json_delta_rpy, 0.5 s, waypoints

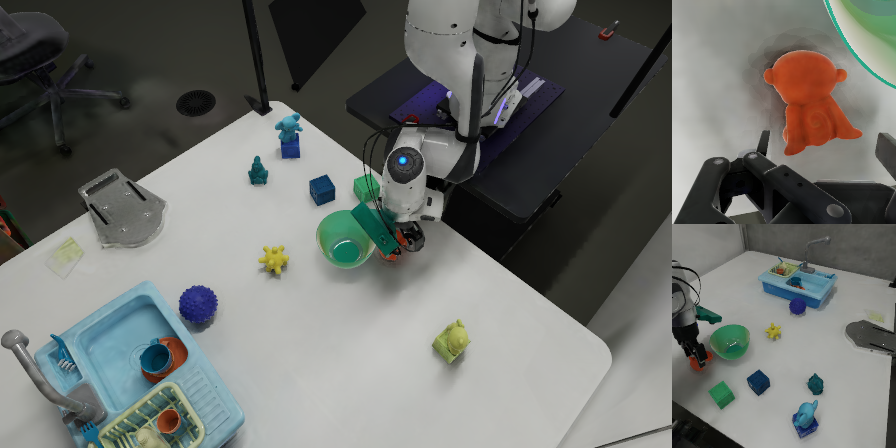R 398 78 43, -21 -6 -98, -20 -98 10, 88. Camera 948 384 989, -40 -39 -83, -70 71 0

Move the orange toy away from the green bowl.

{"arm": {"position": {"x": 5.0, "y": -2.2, "z": -9.7}, "rotation": {"roll": -0.8, "pitch": -0.3, "yaw": 0.2}}}
